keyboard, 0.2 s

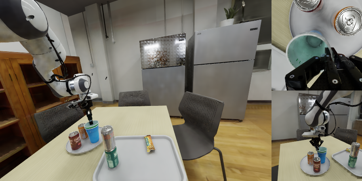R -357 359 644, 7 99 -12, -47 14 87, 7. Camera 482, -2 24 97, 99 10 0

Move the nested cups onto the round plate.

> r1 w1 z16
